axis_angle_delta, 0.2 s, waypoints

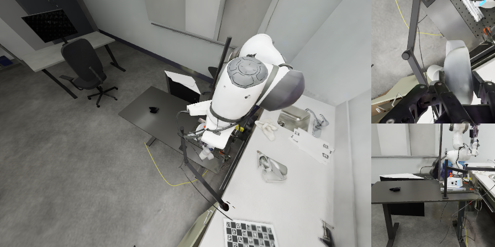R 313 19 523, 0 -1 -100, -78 63 0, 40. Camera 525 22 976, -45 -27 -85, -53 85 1

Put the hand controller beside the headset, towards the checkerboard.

position: 0.1 6.6 -2.0; rotation: 0.03 -0.03 1.00 13.0; gripper: 0.1
